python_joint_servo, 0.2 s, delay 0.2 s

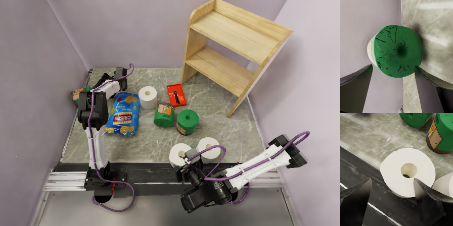R joints 113 67 45 -50 68 70, 50 -60 159, 81 47 -36, 51 -86 1, 68. L joints -6 130 98 -27 -60 28, 494 413 99, 35 83 -44, -4 -45 -89, 70. Camera -121 11 857, 52 -3 -86, -2 -100 2
right.servo_j([1.965, 1.162, 0.778, -0.874, 1.182, 1.223])
right.gripper.move(0.068)
left.servo_j([-0.102, 2.272, 1.709, -0.463, -1.039, 0.481])
left.gripper.move(0.070)

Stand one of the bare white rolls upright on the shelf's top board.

right.servo_j([1.965, 1.162, 0.782, -0.874, 1.182, 1.223])
left.servo_j([-0.080, 2.349, 1.797, -0.453, -1.129, 0.523])
left.gripper.move(0.069)
